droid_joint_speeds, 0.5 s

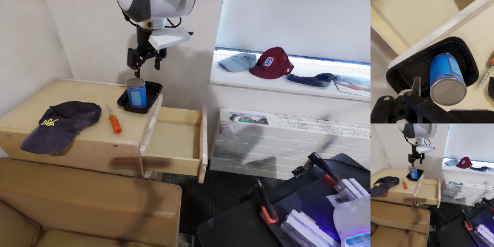R joints 35 35 -14 -98 13 142 -10, 668 272 176, 16 6 -98, -39 92 -1, 89. Camera 62 429 478, 66 -36 -66, -43 -90 6

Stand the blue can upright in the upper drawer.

[-0.04, 0.26, 0.02, 0.39, 0.01, -0.12, 0.04, 0.00]
